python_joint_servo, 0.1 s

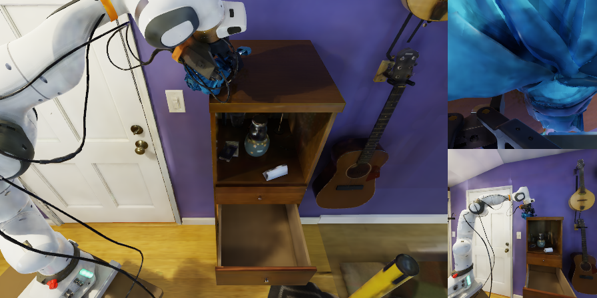R joints -19 8 -22 -71 25 103 -19, 355 579 28, -2 55 -83, -93 30 21, 87. Camera 624 -75 401, -26 64 -72, 92 38 0
arm.servo_j([-0.330, 0.131, -0.392, -1.240, 0.430, 1.806, -0.332])
arm.gripper.move(0.087)

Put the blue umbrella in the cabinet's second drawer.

arm.servo_j([-0.326, 0.090, -0.376, -1.304, 0.415, 1.845, -0.348])
